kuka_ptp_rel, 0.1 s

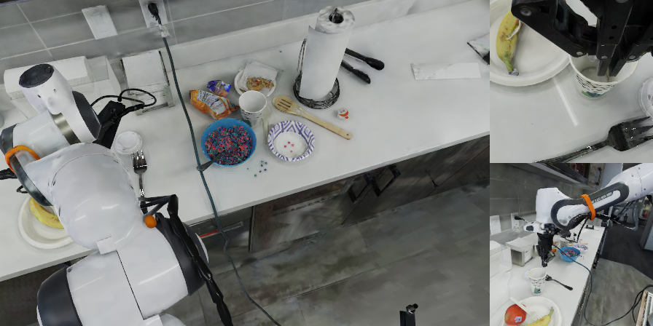R joints -1 19 31 -102 -12 119 -47, 565 293 156, 1 0 -100, 99 -15 1, 8. Camera 101 -113 1037, 45 0 -89, 1 -100 0

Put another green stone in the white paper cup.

PTP_REL {A1 0.42, A2 0.36, A3 -0.01, A4 0.26, A5 -0.22, A6 0.05, A7 0.44}
GRIP(0.1)
